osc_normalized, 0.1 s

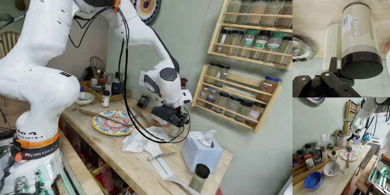R 591 -154 106, 57 6 -82, -11 99 0, 68. Camera -86 -517 503, 69 62 -37, 71 -68 18

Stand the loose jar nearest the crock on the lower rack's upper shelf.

[0.000, 0.000, 0.000, 0.000, 0.000, 0.000, -0.55]
